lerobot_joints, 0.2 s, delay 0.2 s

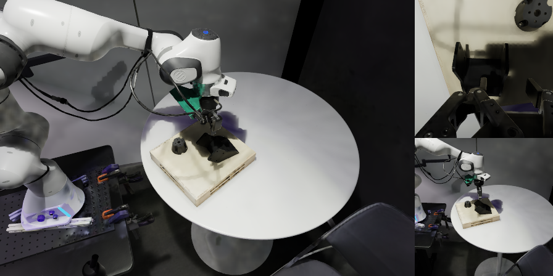R joints -17 4 12 -114 -2 120 -13, 574 -60 170, 2 -2 -100, -16 99 -2, 54. Camera 341 -648 837, 24 61 -75, 93 -36 0
{"j1.pos": -17.0, "j2.pos": 4.2, "j3.pos": 11.6, "j4.pos": -114.2, "j5.pos": -1.6, "j6.pos": 120.0, "j7.pos": -13.5, "grip.pos": 64}

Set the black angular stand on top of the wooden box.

{"j1.pos": -17.1, "j2.pos": 0.0, "j3.pos": 11.4, "j4.pos": -113.8, "j5.pos": 0.2, "j6.pos": 114.2, "j7.pos": -14.5, "grip.pos": 100}
